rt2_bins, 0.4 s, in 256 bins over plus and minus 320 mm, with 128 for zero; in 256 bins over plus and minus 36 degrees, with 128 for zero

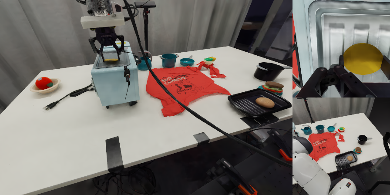R 718 312 207, 4 -1 -100, 20 98 0, 64. Camera 159 382 404, 72 -30 -62, -41 -91 -3

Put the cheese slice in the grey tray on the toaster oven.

0 128 128 128 128 128 129 31
